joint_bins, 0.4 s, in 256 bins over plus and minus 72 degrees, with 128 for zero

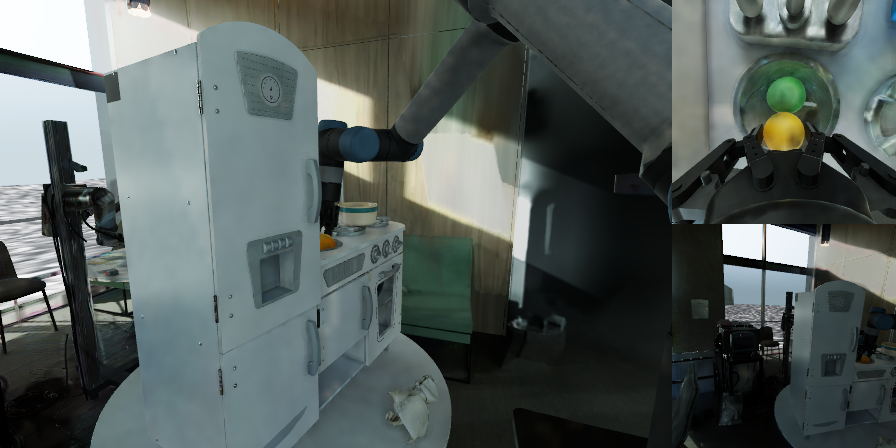R joints -218 -46 82 -129 -84 -35, 667 -324 13, 10 4 -99, -5 -100 -5, 62. Camera 303 447 207, 38 -91 -17, -92 -38 -1

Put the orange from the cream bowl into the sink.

125 126 142 101 137 128 64
